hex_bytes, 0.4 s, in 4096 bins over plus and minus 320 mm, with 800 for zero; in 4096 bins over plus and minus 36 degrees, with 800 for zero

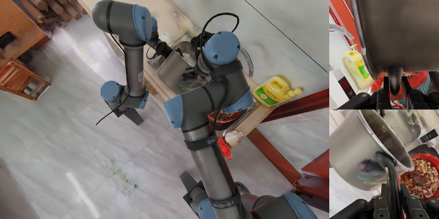R 146 647 303, 3 97 25, 98 -7 16, 21. L 115 959 505, 74 -6 -67, -57 47 -67, 19. Camera 1819, 0 97 22, 100 0 0

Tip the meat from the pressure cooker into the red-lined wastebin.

83C7D38237D086E769FF08067D878187E7A3888FFF
